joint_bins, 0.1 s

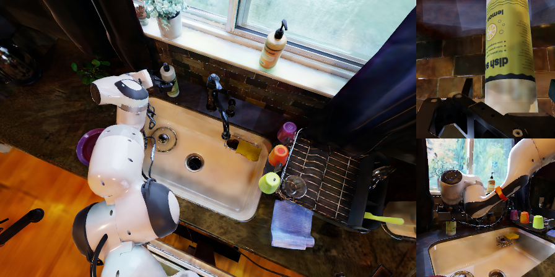R joints 44 50 -8 -72 -60 139 94, 744 449 144, 77 -19 -61, 24 97 -1, 90. Camera 306 55 912, 31 13 -94, 41 -91 1

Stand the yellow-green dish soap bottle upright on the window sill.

127 130 128 131 128 128 127 254
